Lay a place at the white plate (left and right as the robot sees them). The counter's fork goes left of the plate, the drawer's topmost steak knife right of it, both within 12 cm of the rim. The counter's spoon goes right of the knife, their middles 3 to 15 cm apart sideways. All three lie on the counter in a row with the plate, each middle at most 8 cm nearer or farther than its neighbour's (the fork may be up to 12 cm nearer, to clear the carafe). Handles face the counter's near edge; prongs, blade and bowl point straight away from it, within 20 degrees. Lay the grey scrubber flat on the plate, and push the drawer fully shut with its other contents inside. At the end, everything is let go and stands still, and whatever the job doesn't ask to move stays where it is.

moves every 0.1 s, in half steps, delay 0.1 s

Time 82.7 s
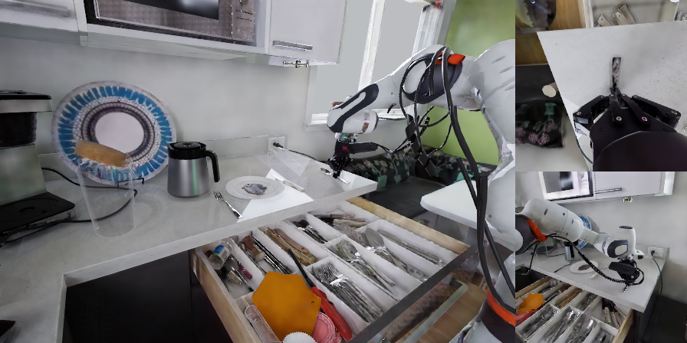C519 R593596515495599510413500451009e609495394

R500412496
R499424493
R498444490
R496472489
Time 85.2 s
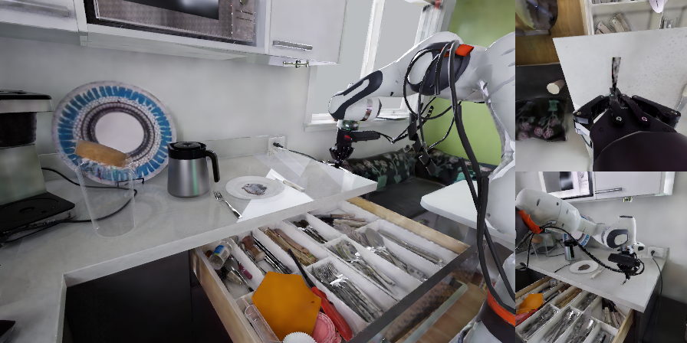C519 R593584515495599509412500452009e609491392

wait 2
R472502494
R444504483
R431504477
R419500470
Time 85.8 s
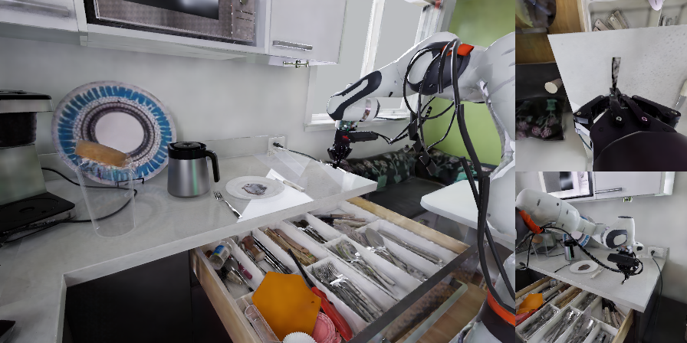C519 R590585514494599510413499451009e608491392

R415496466500500496491
R412494462
R440492468
R442492469
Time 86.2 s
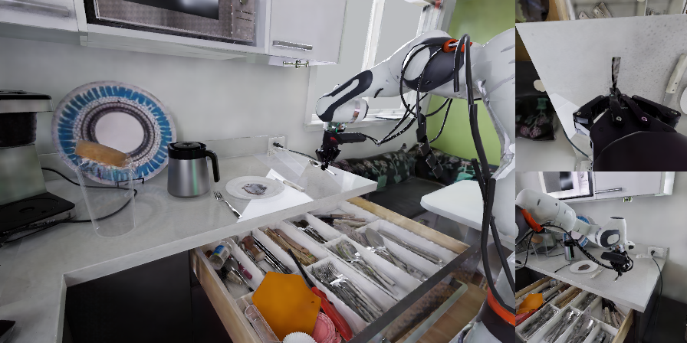C519 R576586510492599509413498450009e604489391

R442494469501500494491
R432494467501500494491
R449494472501500494491
R444498473501500492491
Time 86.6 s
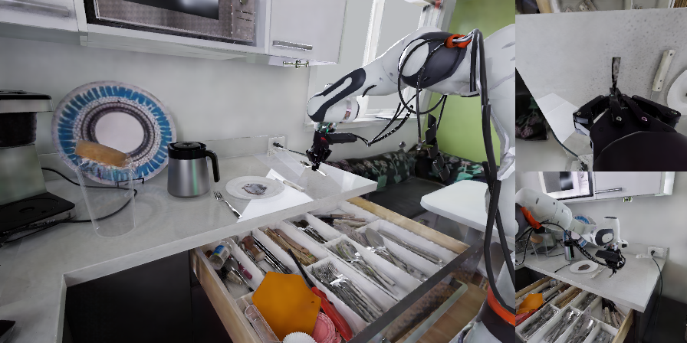C519 R565586507492599509414497450009e600488389

R443500472501500492491
R439504470501500492491
R452502476501500492491
R467514481504500491491
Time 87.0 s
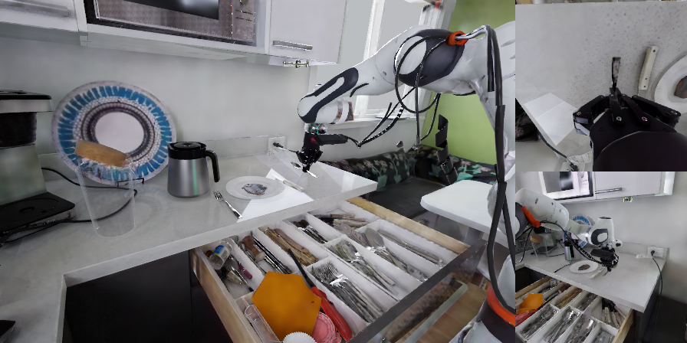C519 R553587502491599508414496449009e596487388

R483522488504500491491
R493530490504500491491
R498530495502500490491
R499526497501500492491
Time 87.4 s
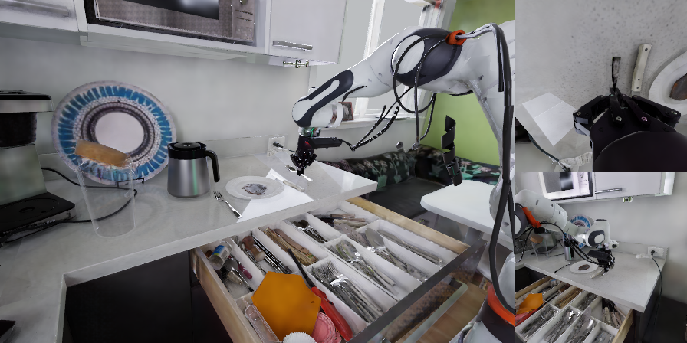C519 R549590500491599509414497449009e594487388

R497524501501500492491
R496522505503500493491
R496522505503500493491
R496522505503500493491
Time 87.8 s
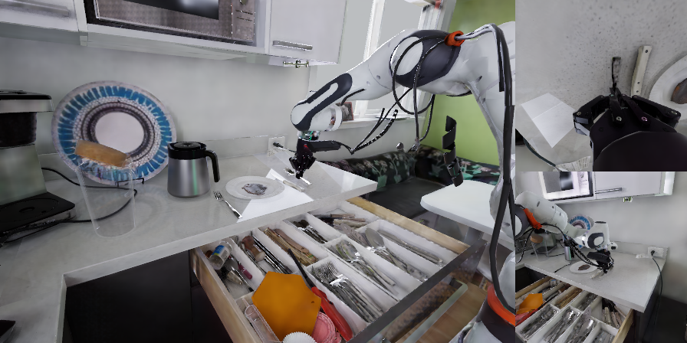C519 R548593499491599508414497448009e594488388

R496520505504500491491
R499516506504500491491
R501510507504500491491
R503506508503502493491
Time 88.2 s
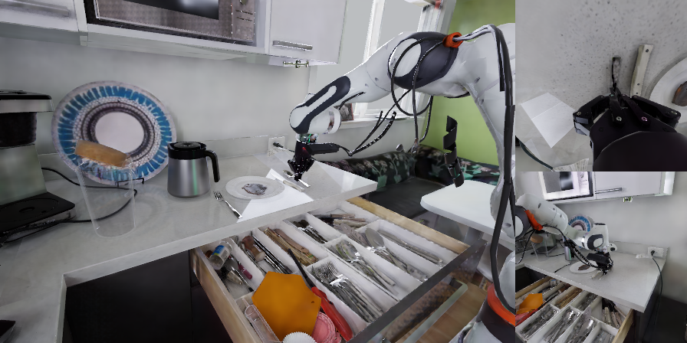C519 R547595499491599508415497448009e593489388

R507504508503502493491
R507504508503502493491
R506504507501500492491
R504504506
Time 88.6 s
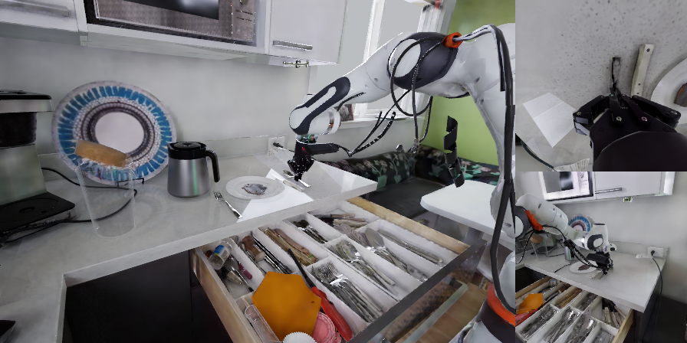C519 R547595499493599509414499449009e593489388

R502504505
R502500505
R501498507
R499498506
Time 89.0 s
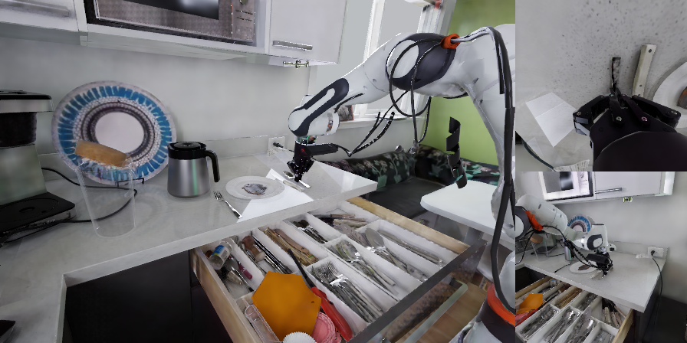C519 R547596499495599510414501448009e592489388

R500498504
hold
hold
R500500496
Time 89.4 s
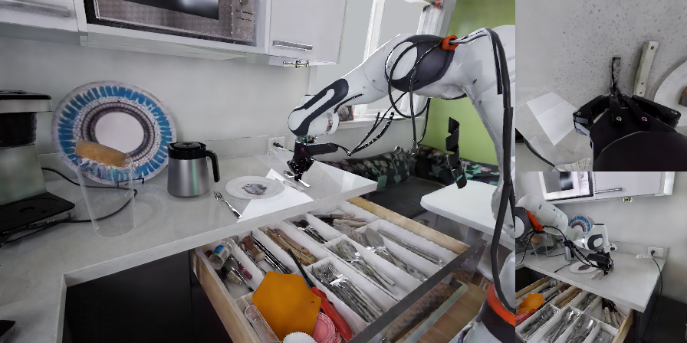C519 R547596500495599510414501449009e592490389

R500500496
R500500496
hold
hold
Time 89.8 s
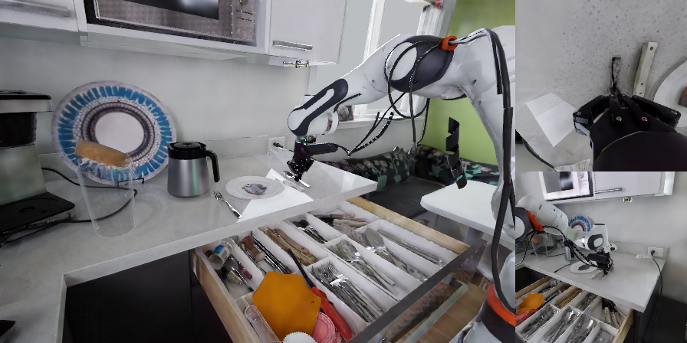C519 R547596500495599509414501449009e592490389

hold
R501498498500500500523
R501498498500500500523
R501498498500500500523
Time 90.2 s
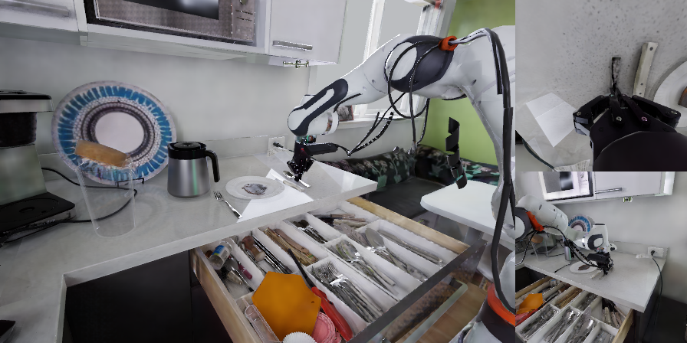C519 R547596500495599509414501449013e592490389

R501498498500500500514
R501498498500500500505
hold
hold
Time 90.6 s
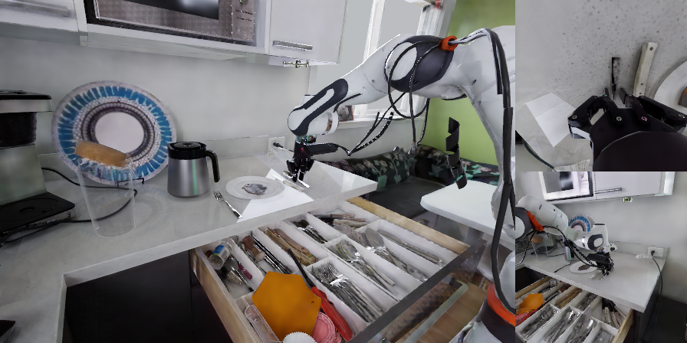C519 R547596500495599509414501449031e592490389

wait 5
R509460491499500502500
R516422483497502503500
R541420468495502502468
R565432455492502503468
R580456440491502505470
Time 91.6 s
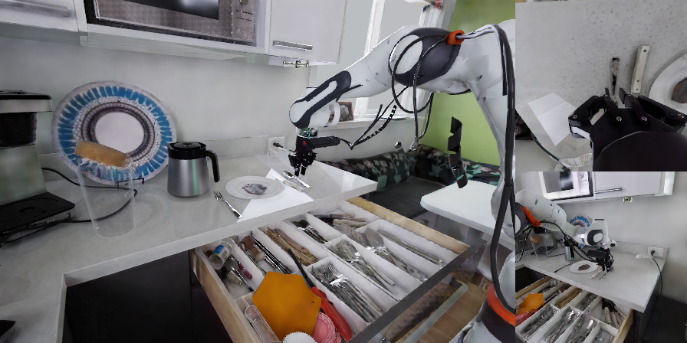C519 R550588499497600509414502449024e593486386

R563482443490500507480
R563498439491500509490
R563504434491500509500
R569506430491500509500
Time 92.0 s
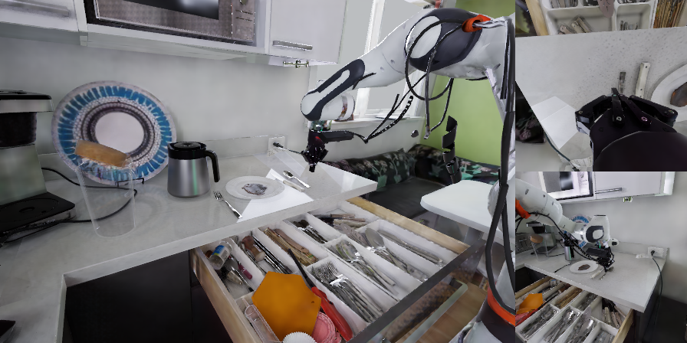C519 R561584494497600506413500451000e598479382

R555504442496498509500
R559502443498498510500
R559500443498500510500
R567502440499500511500
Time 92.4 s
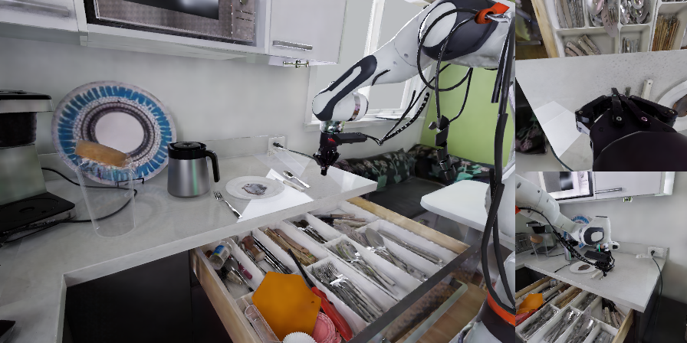C519 R572584487497600501413498451000e602474378

R555502452500500509500
R558502450500500509500
R561502449500500509500
R569502446500500509500
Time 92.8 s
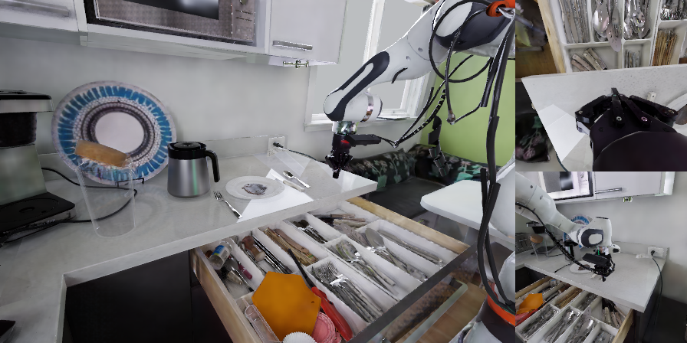C519 R582585480496600498413496452000e605470374

R556500455502500510500
R561500453502502510500
R562500451502502510500
R571502446503502508500
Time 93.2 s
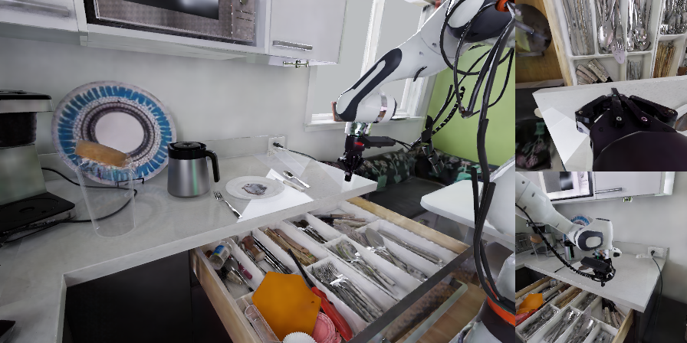C519 R592585474495600496412494452000e609467370

R557502456503500508500
R559502452503500508500
R558504450503500508500
R567504445503502508500
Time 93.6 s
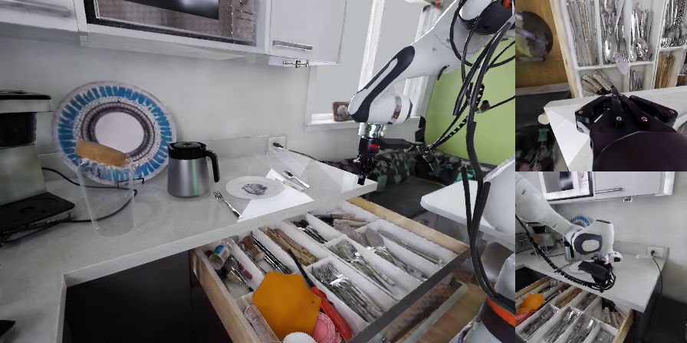C519 R603586468494600494412492453000e611464366

R554504454503502508500
R555504451506502507500
R557504447506500507500
R562506440506500507500
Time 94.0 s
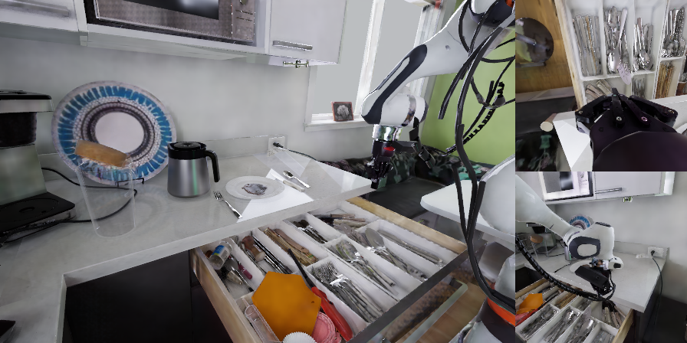C519 R613587460494599491412490453000e613462361

R551504451507500508500
R552506449507500508500
R553506445507500508500
R561510438508500506500
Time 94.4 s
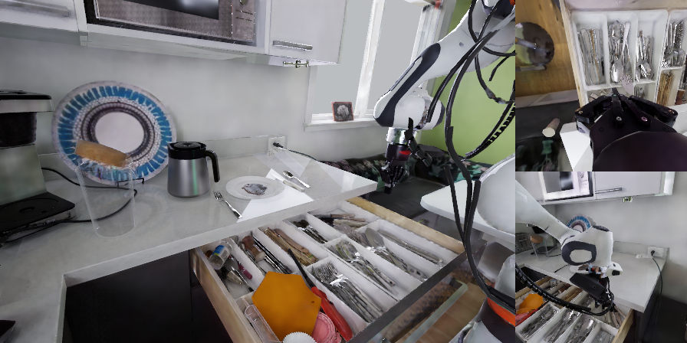C519 R621588453492599490412489453000e615460358

R549506450508502506500
R551506446508502506500
R552506444508502506500
R560510440508500506500
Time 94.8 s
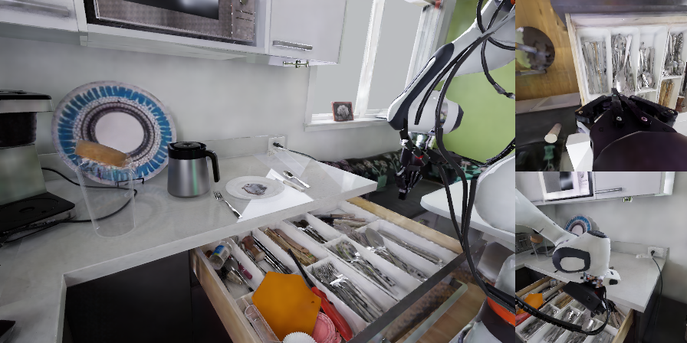C519 R631590444491599489412487454000e616458353

R549508450509500504500
R552508449509500504500
R553508447509502504500
R560508440508502506500
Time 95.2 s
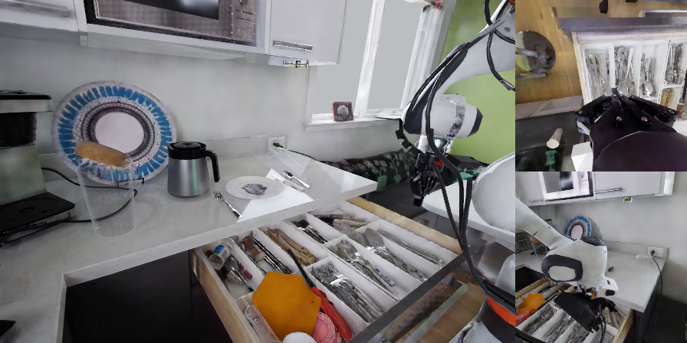C519 R639591437491599489413486453000e618457350

R549506450511502505500
R552506449511502505500
R553506447509500504500
R560508441509500504500
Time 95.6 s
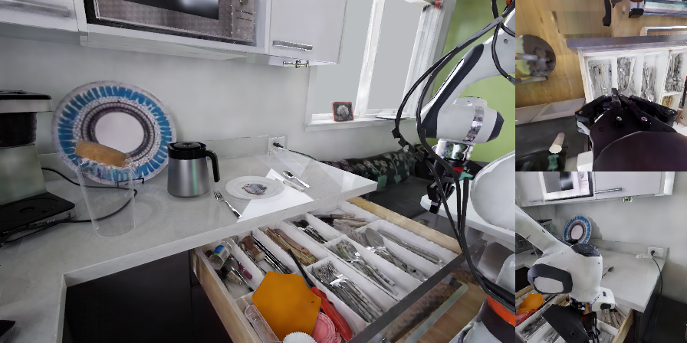C519 R647593428489599489413485454000e619456347

R550506453509500504500
R553508452510502502500
R556508449510502502500
R563510443510502502500
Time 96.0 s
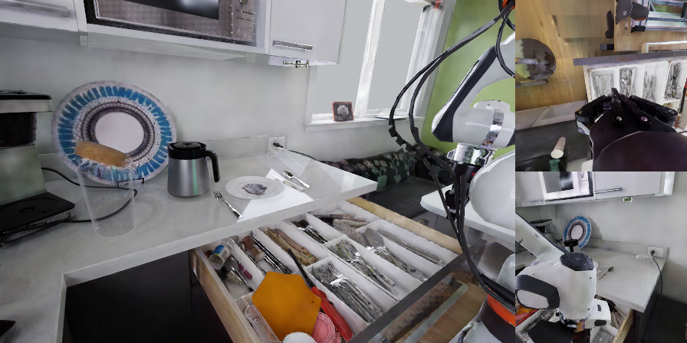C519 R656594420488599488413483454000e620456345

R552508453510500502500
R555508451508500501500
R556508449508500501500
R565510444509500500500
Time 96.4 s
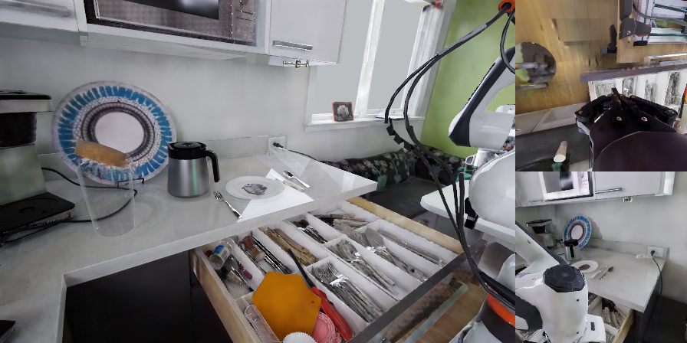C519 R664596412486598488413482454000e622455343

R555508452509500500500
R556522455509500500500
R555536457511500501500
R556548455511500501500
